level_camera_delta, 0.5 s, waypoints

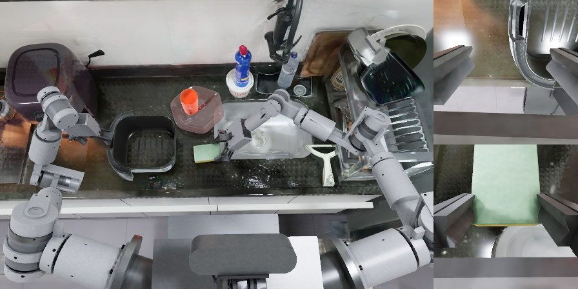R -5 1245 416, -54 82 -16, -12 11 99, 62. L -436 1093 399, 1 100 -1, 100 -1 0, 74. Camera 1298, 0 94 34, 100 0 0

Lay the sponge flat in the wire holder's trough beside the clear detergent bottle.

R566425543487538491493 L500500500
